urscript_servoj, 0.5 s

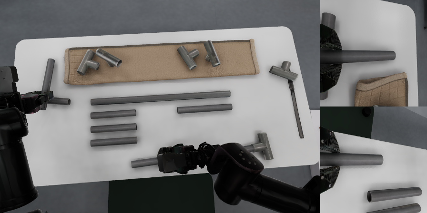R joints -35 -39 68 -120 -4 51 46, 298 17 19, -6 54 -84, 99 12 1, 26. L joints -29 24 7 -81 -8 76 -32, 557 456 37, 51 0 -86, 4 -100 2, 27. Camera 318 39 842, 22 -3 -97, -2 -100 3
servoj([-0.6149, -0.6835, 1.1818, -2.0909, -0.0692, 0.8815, 0.8073]) # right
rq_move(183) # right
servoj([-0.5120, 0.4148, 0.1208, -1.4164, -0.1400, 1.3226, -0.5526]) # left
rq_move(182) # left

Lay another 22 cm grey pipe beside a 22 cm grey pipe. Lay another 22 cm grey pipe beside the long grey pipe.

servoj([-0.6164, -0.6822, 1.1819, -2.0903, -0.0690, 0.8844, 0.8069]) # right
rq_move(255) # right
servoj([-0.5197, 0.4160, 0.1180, -1.4172, -0.1407, 1.3294, -0.5536]) # left
rq_move(255) # left
